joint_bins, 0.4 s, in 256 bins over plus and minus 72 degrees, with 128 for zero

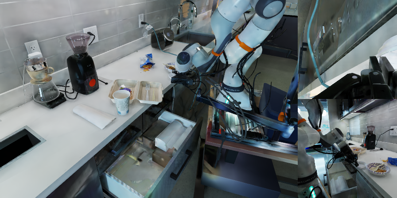R joints -52 -26 71 -166 -41 141 136, 326 -74 34, 9 -75 -65, 99 11 2, 4. Camera 173 1139 630, 26 -79 -56, -95 -31 0

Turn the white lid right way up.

142 122 115 127 135 123 118 1
